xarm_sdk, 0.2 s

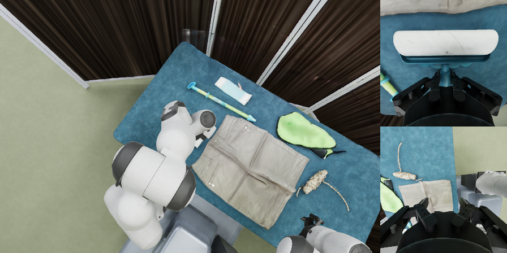R 327 -249 300, -1 1 -100, -100 3 1, 85. L 441 345 24, -1 26 -96, -100 -4 -1, 26. Camera 224 173 1219, 17 13 -98, 63 -78 0
right.set_servo_cartesian([326.9, -249.0, 300.0, 179.2, 0.7, -91.7])
right.set_gripper_position(850)
left.set_servo_cartesian([441.3, 344.6, 23.5, -179.7, 15.3, -87.4])
left.set_gripper_position(257)

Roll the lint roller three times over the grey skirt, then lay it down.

left.set_servo_cartesian([441.3, 344.7, 23.5, -179.7, 15.3, -87.4])
left.set_gripper_position(515)
